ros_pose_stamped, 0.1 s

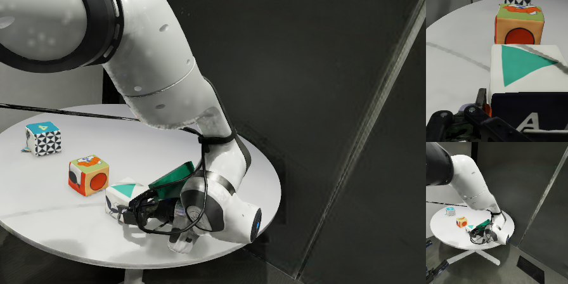R 554 -56 48, -1 94 -35, 100 1 0, 84. Camera 97 -468 534, 82 40 -42, 51 -83 20
pose: {position: {x: 0.5540, y: -0.0559, z: 0.0484}, orientation: {x: -0.577, y: -0.586, z: -0.400, w: 0.404}}
gripper: {position: 0.0837}

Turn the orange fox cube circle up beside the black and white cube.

pose: {position: {x: 0.5487, y: -0.0688, z: 0.0714}, orientation: {x: -0.581, y: -0.585, z: -0.395, w: 0.405}}
